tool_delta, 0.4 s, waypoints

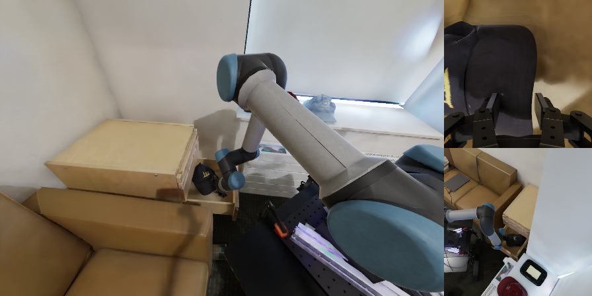R -4 769 554, -34 82 45, 50 57 -65, 38. Camera 500, 3 64 77, 100 -5 0

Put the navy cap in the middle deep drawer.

R490511530483500500512
